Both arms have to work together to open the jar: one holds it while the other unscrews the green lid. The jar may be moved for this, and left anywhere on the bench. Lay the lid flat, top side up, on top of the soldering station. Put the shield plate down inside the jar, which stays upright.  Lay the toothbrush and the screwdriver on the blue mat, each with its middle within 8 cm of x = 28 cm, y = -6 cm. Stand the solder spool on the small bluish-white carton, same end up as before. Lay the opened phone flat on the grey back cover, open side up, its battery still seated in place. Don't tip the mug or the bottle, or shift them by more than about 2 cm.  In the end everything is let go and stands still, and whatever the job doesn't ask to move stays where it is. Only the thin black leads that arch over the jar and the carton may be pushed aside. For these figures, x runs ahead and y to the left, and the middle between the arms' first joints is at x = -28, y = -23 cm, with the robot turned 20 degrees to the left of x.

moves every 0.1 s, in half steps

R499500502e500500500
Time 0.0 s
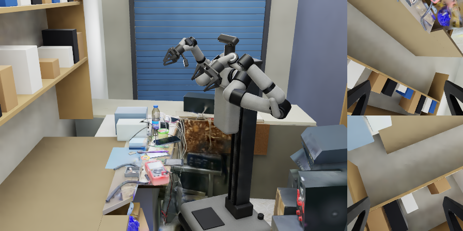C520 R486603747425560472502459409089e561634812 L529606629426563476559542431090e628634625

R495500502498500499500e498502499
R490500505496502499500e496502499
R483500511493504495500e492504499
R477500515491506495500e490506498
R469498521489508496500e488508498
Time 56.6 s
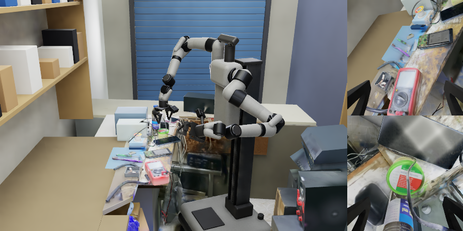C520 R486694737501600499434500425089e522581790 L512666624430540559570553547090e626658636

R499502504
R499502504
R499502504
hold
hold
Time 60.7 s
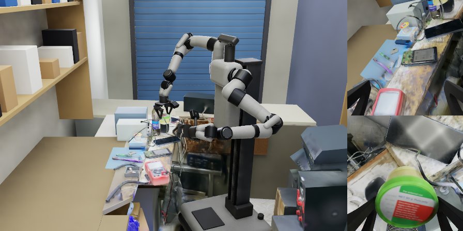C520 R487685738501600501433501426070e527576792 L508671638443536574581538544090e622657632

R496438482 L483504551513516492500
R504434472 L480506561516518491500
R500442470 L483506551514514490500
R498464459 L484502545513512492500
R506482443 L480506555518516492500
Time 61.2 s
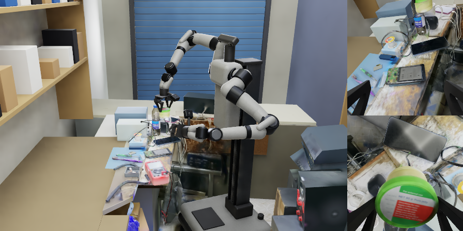C520 R487674732500600500432500426070e530572792 L505674653457529586590525536090e616655627

R511488440 L484506550515514493500
R513496435 L481506540513512492500
R511506436 L476506549516514491500
R510506438 L482508551516514491500
R511506434 L482504544513512494500
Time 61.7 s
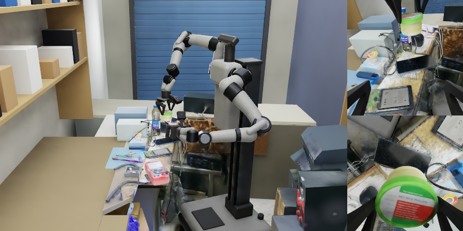C520 R491673717501600501433501426070e521573784 L501677666471519594595512527090e606658626

R511510429e454526462 L478506549515514493500
R509508433e458524463 L482506551515514493500
R508506467 L480506548513512494500
R503504492 L478506554513512494500
L481506559513512494500
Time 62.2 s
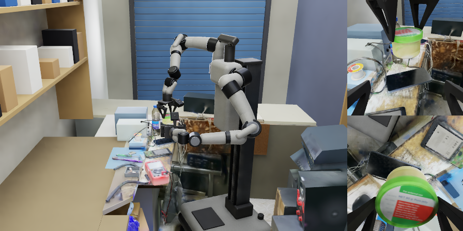C520 R492674707500600500434500425070e515576778 L497679680484508598599503516090e596662630

L486502533508506496500
L489500524
L490500526e490498498
L493502531e492498499
L494500523502500501500
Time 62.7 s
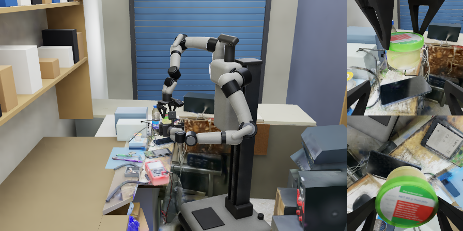C520 R492675707500600500433500426070e515576778 L496680689487506599599500513090e593664632

L493500514
L493500514
L493502512
L494500511
L493500512
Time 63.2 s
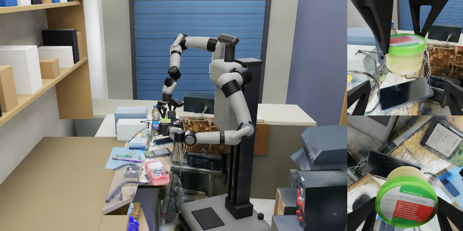C520 R492675707500600500433500426070e515576778 L495680692487505599599501513090e592665633

L493500512
L495500507
L496500501
L496500499
L496500499
L496500499
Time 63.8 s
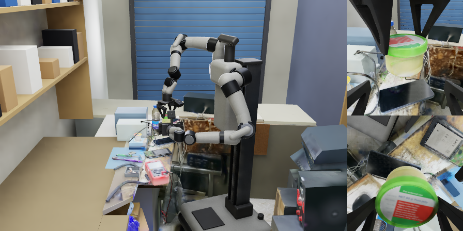C520 R492675707500600500433500426070e515576778 L495680693487505599599501513090e591665634

L496500499
hold
hold
L494498523
L491498543
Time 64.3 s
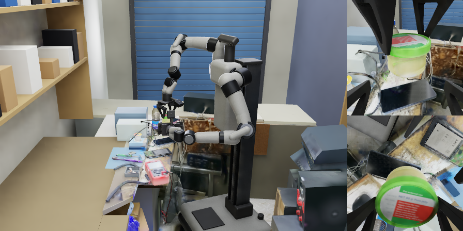C520 R492675707500600500433500426070e515576778 L494681696486506599599501514090e591666634

L494496547
L492494533
L492496527
L494496528
L496496522
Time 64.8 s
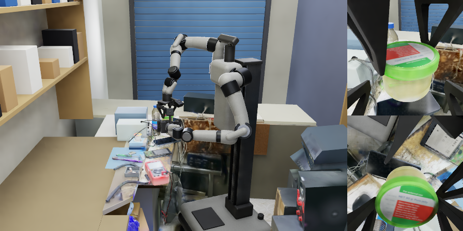C520 R492675707500600500433500426070e515576778 L492680704486505599599501514090e589668638

L496496518
L497498514
L499498515
L497498514
L496498516
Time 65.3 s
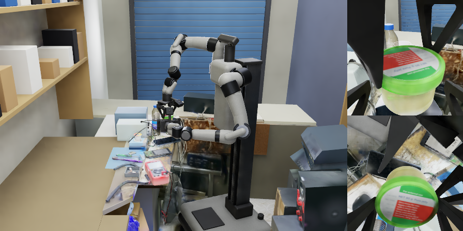C520 R492675707500600500433500426070e515576778 L492680708486505599599501514090e588668639

L498498510
L499500504501500498460
L500502500501500498460
L500500500500500500473
L500498500500500500487
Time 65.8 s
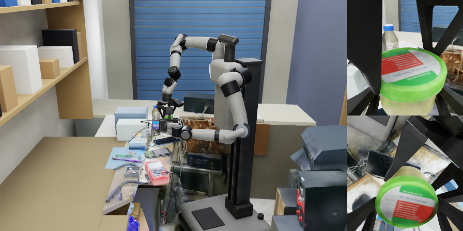C520 R492675707500600500433500426070e515576779 L492680709486505599599500514064e587669639

L500498500500500500487
L500500500500500500487
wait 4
R500500500498458499490
R500500500498416499490
R502498501500396500490
R502496501502398501490
R502498501502398501490
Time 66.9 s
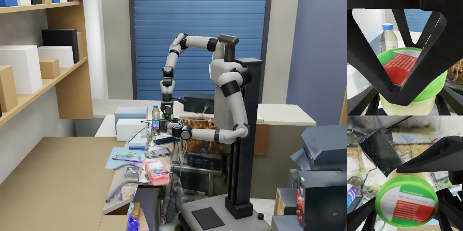C520 R492675708500600500500500400070e516576779 L492680709487506599599500513064e587669639

R501500498500398500490
R499500496500398500490
R501500496500398500490
R501500496500400500490e468536482
R502502494499400497490e465554492
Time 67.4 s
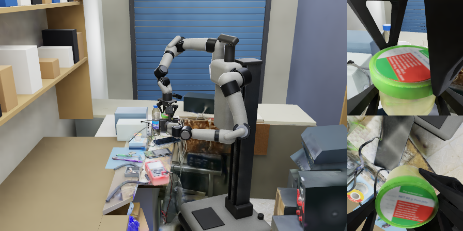C520 R492674708499600500580501439070e510581774 L492680709486506599599500514064e587669639

R501506498501400498490
R504508501501400498490
R504500501501442498490
R506492502501476498490
R506484502e508466495
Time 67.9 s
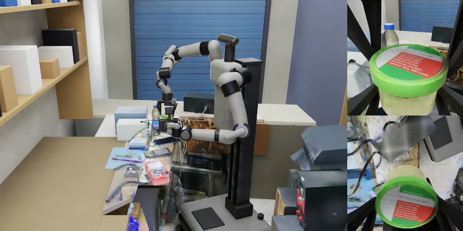C520 R492673707499600500599501488070e505593775 L491680709486506599599500514064e587669639

R504478501e512448490
R501474498
R494482494
R497494497
hold
